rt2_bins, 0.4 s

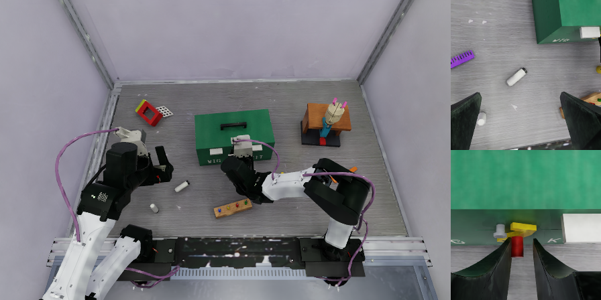R 316 -20 80, 93 4 -36, 7 -100 6, 22. L 204 242 217, 76 -17 -63, -1 -97 24, 87. Camera -159 17 955, 50 2 -87, 0 -100 -2

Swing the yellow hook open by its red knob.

0 128 128 128 128 128 128 255 128 128 128 128 128 128 0
